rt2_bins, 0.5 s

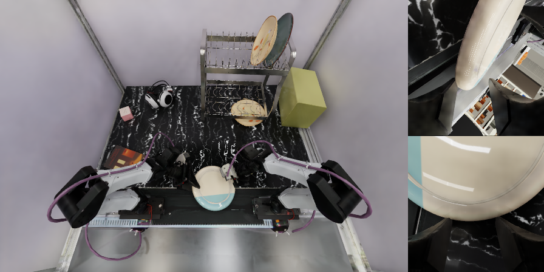R 122 -123 18, -19 59 -79, 95 30 0, 60. L 79 66 59, -11 -73 -67, 15 -68 72, 44. Camera -119 10 853, 51 1 -86, 0 -100 -1

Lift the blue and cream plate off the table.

0 128 128 128 128 128 128 81 129 124 133 120 126 126 134
